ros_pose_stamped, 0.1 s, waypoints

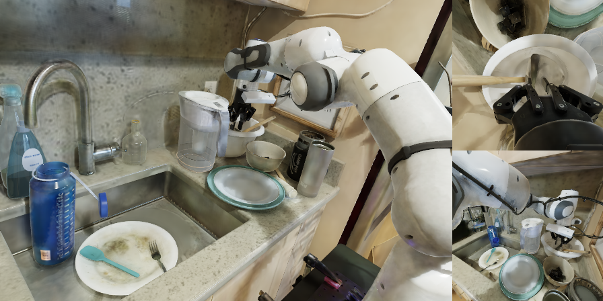R 730 -346 281, 8 -2 -100, 29 96 0, 33. Camera 40 518 661, 58 -70 -41, -71 -69 17
pose: {position: {x: 0.7301, y: -0.3460, z: 0.2814}, orientation: {x: 0.145, y: 0.989, z: -0.006, w: 0.040}}
gripper: {position: 0.0332}

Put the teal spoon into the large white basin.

pose: {position: {x: 0.7289, y: -0.3458, z: 0.2961}, orientation: {x: 0.147, y: 0.988, z: -0.009, w: 0.041}}
gripper: {position: 0.0325}
